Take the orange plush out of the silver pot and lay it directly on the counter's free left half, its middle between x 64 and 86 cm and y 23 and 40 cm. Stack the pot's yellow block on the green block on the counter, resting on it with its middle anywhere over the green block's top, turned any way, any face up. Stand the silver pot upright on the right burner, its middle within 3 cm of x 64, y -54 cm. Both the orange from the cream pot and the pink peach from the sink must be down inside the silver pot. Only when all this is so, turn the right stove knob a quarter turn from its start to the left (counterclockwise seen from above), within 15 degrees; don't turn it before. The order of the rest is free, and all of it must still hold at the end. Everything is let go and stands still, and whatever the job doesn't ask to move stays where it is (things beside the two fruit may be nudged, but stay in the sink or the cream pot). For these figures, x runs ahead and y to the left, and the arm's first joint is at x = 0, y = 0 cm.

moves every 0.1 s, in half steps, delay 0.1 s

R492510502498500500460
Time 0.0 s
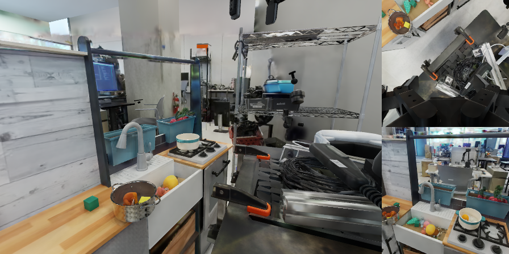C514 R530470359500600500592500539085

R484518504498500500460
R461548507494502499460
R441574510489502498490
R413610515483504498467
R389638518479506499481
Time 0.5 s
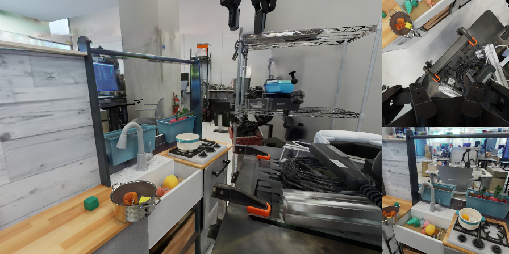C514 R525475361500600498592501538045

R374660522477506497492
R363674522475506498492
R358680524475506498500
R355684522473506498500
R353686523473508498500
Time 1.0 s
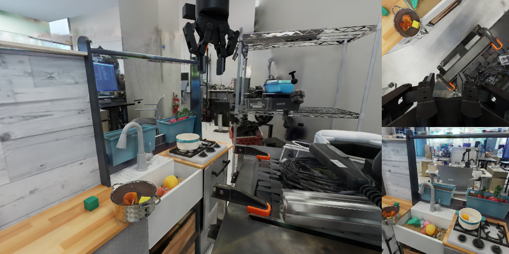C514 R505499365500599486594505535037

R354686525473508498500
R354686525472508496500
R354684525474506496500
R354684525474506496500
R352684525474506496500
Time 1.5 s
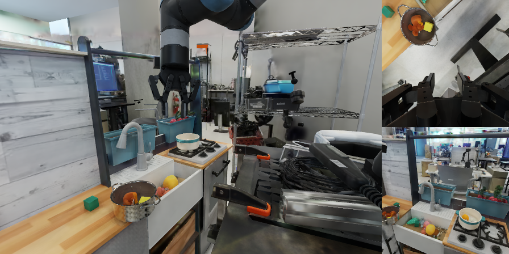C514 R483526369501596472595508530037

R354684525474506496500
R354682525474506496500
R369666521477506497500
R383650518479506497500
R411618513483504498500
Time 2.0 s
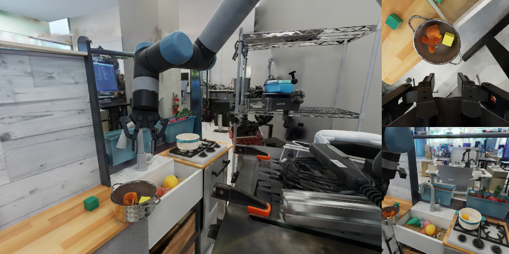C514 R461552374501592460596510526037

R432590508487504497500
R457560502491502498500
R475536500493500498500
R489522496
R495512495
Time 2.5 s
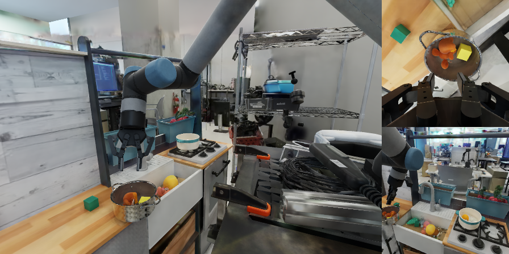C514 R453562376501590456596511524037

R499508494
R501506494
R501504496
R501504496
R501502498
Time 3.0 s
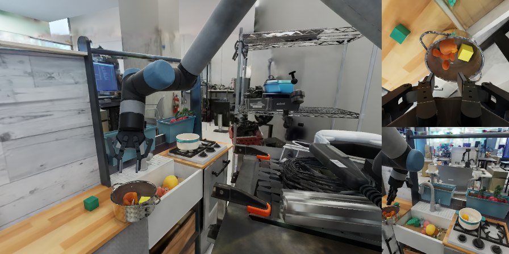C514 R453563375502589455596510525037

hold
hold
hold
R501508498500500500489
R501516494500502500489
R502544481500502500489
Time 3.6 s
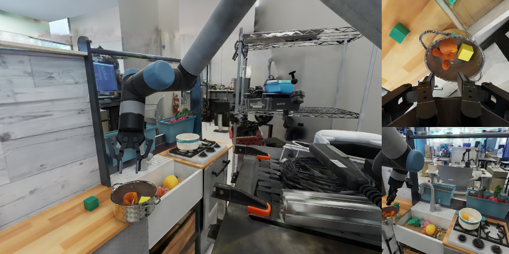C514 R453563375502589455596510525037

R503568468
R502588458
R503600452
R504590456
R503576462
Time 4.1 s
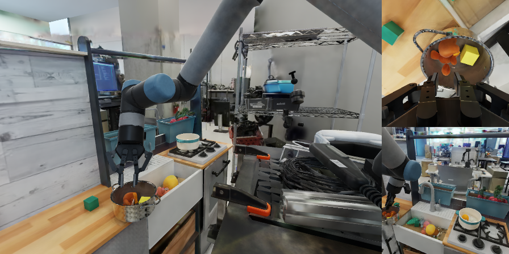C514 R453574370502589455597511524026

R503558470
R503546477
R503530485
R502520489
R501510494
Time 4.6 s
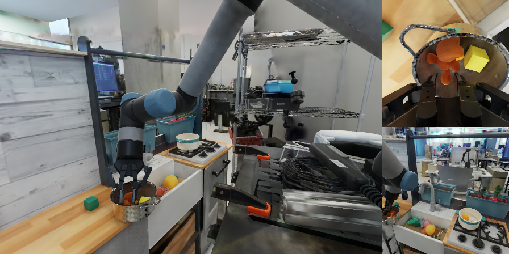C514 R453582366502589455597511524026

R501506498
hold
hold
hold
hold
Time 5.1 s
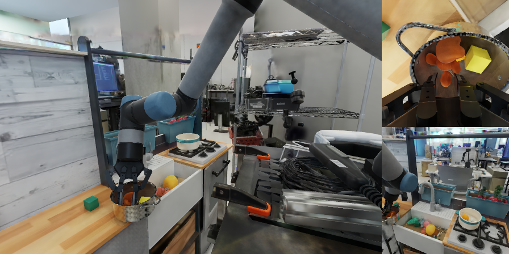C514 R453583365502589454597510524026

hold
R500498502500500498474
R500498502500500498474
R500496502501500498474
R499496502
R499486502502500500486
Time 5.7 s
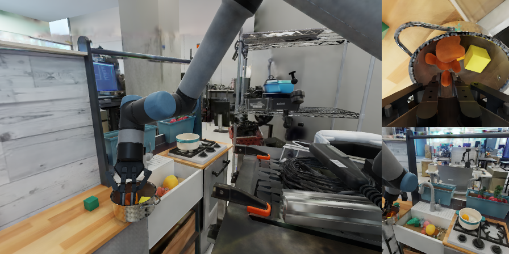C514 R454583365503589454597509524012

R497476503500500502488
R496444507500500502489
R496412511500500502489
R492384508500498502490
R487362505
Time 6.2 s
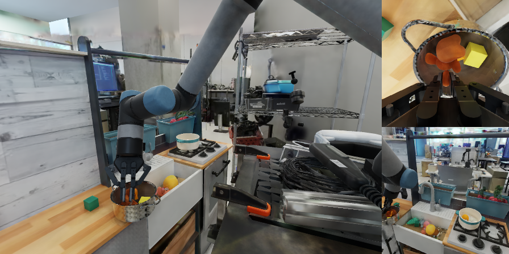C514 R453576366503589455597509524011

R472374484500496502490
R455392466500494502490
R427434429500490502490
R404470400500488502490
R385510373500486502490
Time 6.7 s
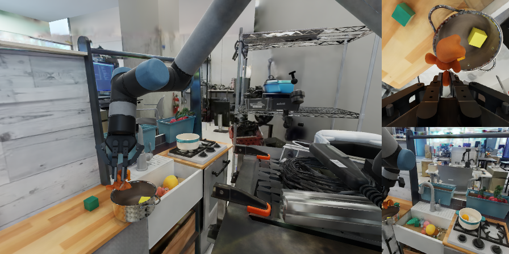C514 R447561361504589455596509527010

R375540357500484500490
R373564347500484500490
R372578344500484500490
R386586359500486500490
R399588372500488500490
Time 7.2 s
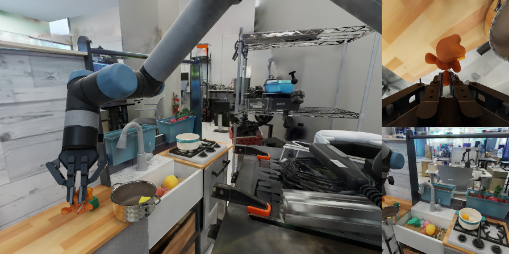C514 R429568340507589456593509534010

R428580406498490500490
R452572436498494500490
R472560461
R485550479
R493536487
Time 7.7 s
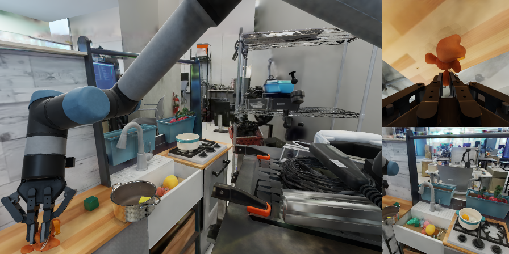C514 R420579329509589455592509538010

R496524493
R499514494
R499508496
R499504496
R499502496
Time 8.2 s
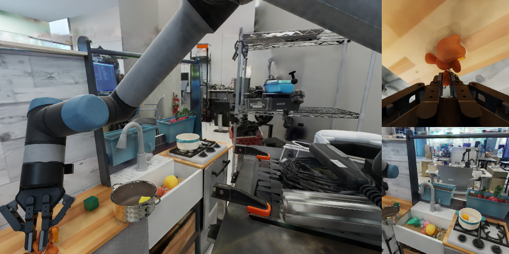C514 R420582329509589455592510538010

R500502498
hold
hold
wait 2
R500498500500500500514
R500498500500500500514
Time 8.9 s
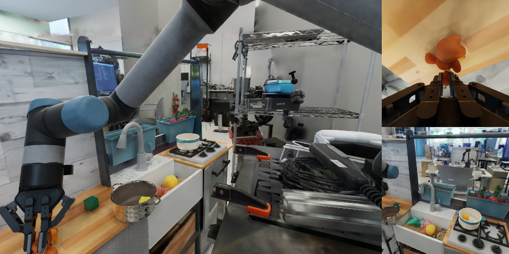C514 R419582328509589455592510538010

R499488504500500500514
R499478506500500500514
R502454518502496501505
R503432528504492501500
R523426554512474505529
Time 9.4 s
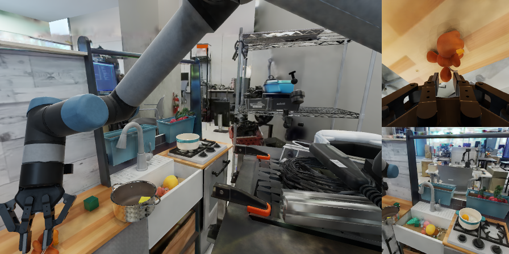C514 R420580329510589455592510539024

R543428576517456510529
R575444605526430512529
R600460626532406513528
R623472645533388509514
R636480657534374504500
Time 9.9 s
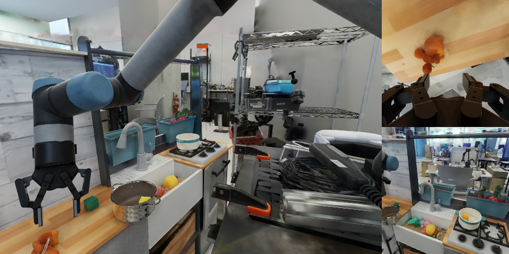C514 R430572342517594470574508567053

R636484657530374497500
R633486653527376492500
R617486635521390487500
R602486615519406485500
R577486589513428487500
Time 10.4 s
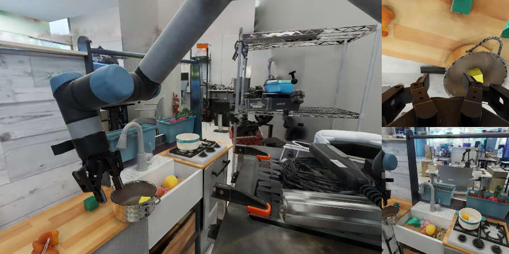C514 R449572363530596499520495598053

R557488567510448489500
R535488545506468492500
R520490530505482495500
R509490519503490497500
R503490514
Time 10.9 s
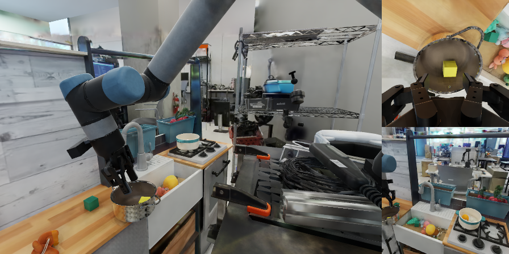C514 R456571370534594509497491600053

R500492510
R500492508
R499492506
R499494504
R500496502
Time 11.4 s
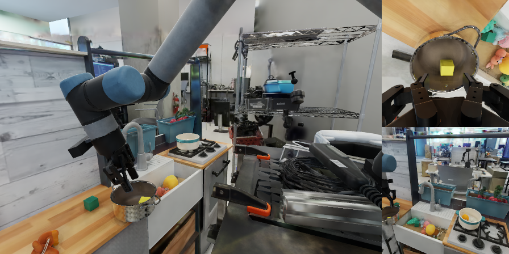C514 R456570372534594511496490599053

hold
hold
hold
hold
R504514499500500500490
R509526502501500498490
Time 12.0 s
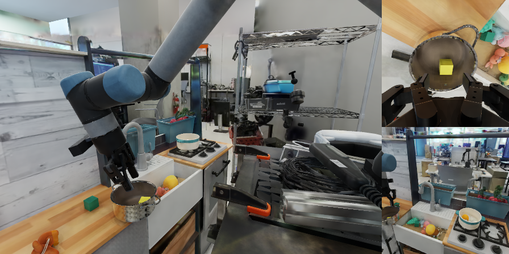C514 R456570372534594511496490599053

R520558506503500497490
R531586509505498495490
R535594510505498495500
R535594510503498495500
R531578509
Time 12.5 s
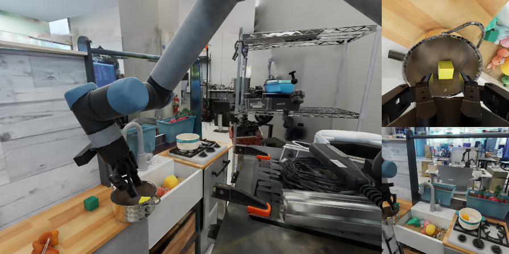C514 R459579373535593513496488599043

R524564507
R517546504
R513532501
R508522500
R506516501
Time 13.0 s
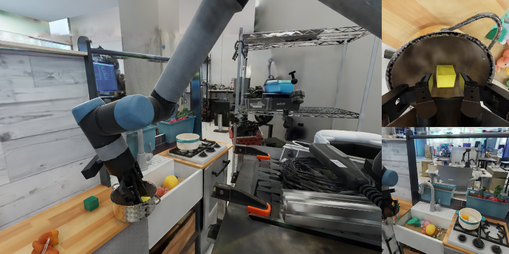C514 R462585374535593513495488599043

R506512499
R506510499
R504510499
R504506499
R502504500
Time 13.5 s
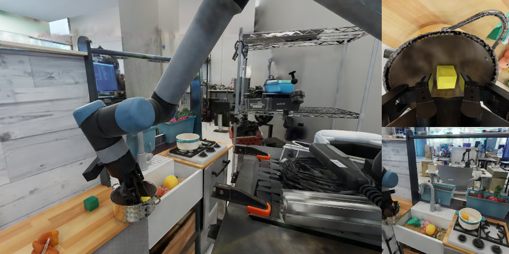C514 R463587374536592513495488599043

hold
hold
hold
hold
R498498500500502500460
R498498500500502500460
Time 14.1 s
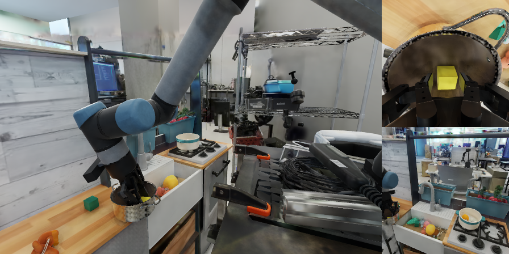C514 R463587374536592513495488599043

R498496500500500500460
R498496500
R494488499500500500472
R489478496500500500472
R478448493500500500472
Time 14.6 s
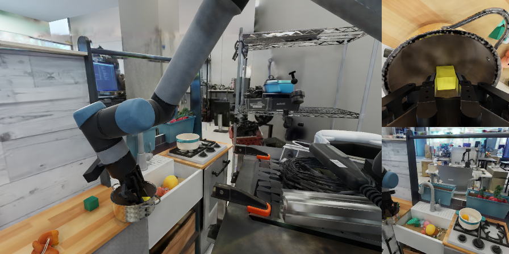C514 R463587374537592513496488599028

R464420488
R437384484498490500490
R415356479498484500490
R391362481494468501490
R373376483492454502490
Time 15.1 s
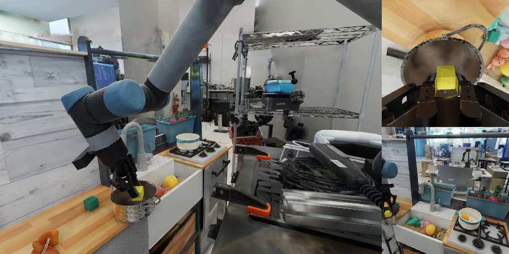C514 R455573372537592513492489599028

R356426491490432500490
R345470498487416499490
R349524505486404495490
R354564510486400493490
R379582510490410492490
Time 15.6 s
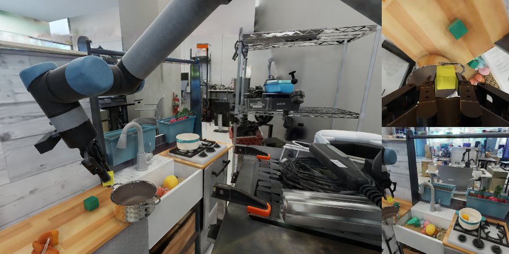C514 R434566372530593520455495589028

R401590509492424492490
R433578506495446495490
R459564502497466497490
R477544499498480499490
R487528497500490500490
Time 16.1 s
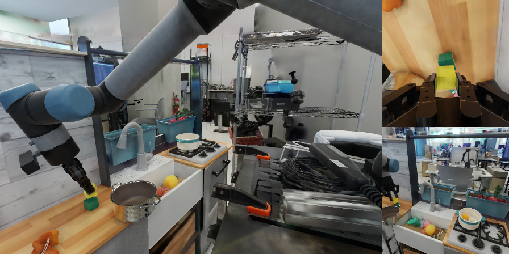C514 R422578374526593526429500571028

R493516496
R495510495
R497506495
R497504497
R499502496
